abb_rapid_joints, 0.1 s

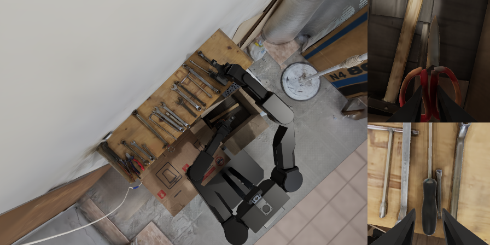R joints -109 31 104 -37 -104 6 80, 662 -339 366, 34 7 -94, 21 -98 0, 36. L joints 82 8 -104 71 85 -5 -55, 408 -208 73, 3 -34 -94, -100 -8 0, 20. Camera 582 17 1472, 2 -3 -100, -70 -71 0
T_ROB_R: MoveAbsJ [-109.0,31.0,104.4,-37.3,-104.2,6.2,80.0], vmax, fine, tool0;
T_ROB_R: g_MoveTo 36.4;
T_ROB_L: MoveAbsJ [81.6,7.7,-104.3,70.7,84.7,-5.2,-54.9], vmax, fine, tool0;
T_ROB_L: g_MoveTo 19.8;

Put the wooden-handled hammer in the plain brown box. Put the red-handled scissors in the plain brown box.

T_ROB_R: MoveAbsJ [-110.5,30.9,109.8,-37.6,-108.2,6.6,78.2], vmax, fine, tool0;
T_ROB_R: g_MoveTo 38.0;
T_ROB_L: MoveAbsJ [78.8,8.4,-105.7,68.7,82.7,-5.4,-53.0], vmax, fine, tool0;
T_ROB_L: g_MoveTo 0.0;
